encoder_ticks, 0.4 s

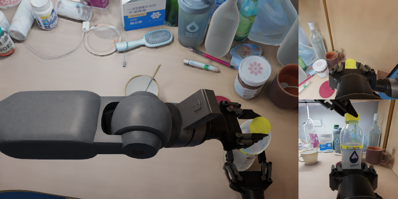R joints -95 70 21 119 12 -1 8, 422 -176 77, 96 17 -21, 18 -98 0, 63. L joints -9 -56 51 -119 -84 38 -20, 410 -177 231, 32 -77 -56, -92 -38 0, 39. Camera 122 4 941, 40 7 -91, 16 -99 0
966,2840,2285,3399,2185,2041,2136,63,1940,1409,2626,698,1095,2480,1824,39

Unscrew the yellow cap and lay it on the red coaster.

966,2840,2284,3399,2185,2042,2137,23,1975,1326,2637,627,936,2411,1430,0
